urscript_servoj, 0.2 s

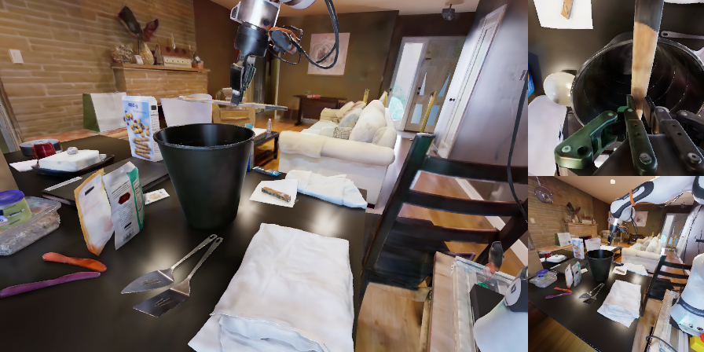R joints 9 7 -16 -107 11 128 -35, 653 -56 366, 26 9 -96, -39 92 -2, 17. Camera 220 417 431, 53 -75 -41, -81 -59 4
servoj([0.1493, 0.1235, -0.2835, -1.8636, 0.1933, 2.2259, -0.6189])
rq_move(207)

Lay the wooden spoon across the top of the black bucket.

servoj([0.1515, 0.1692, -0.2812, -1.8103, 0.1987, 2.1846, -0.5906])
rq_move(254)
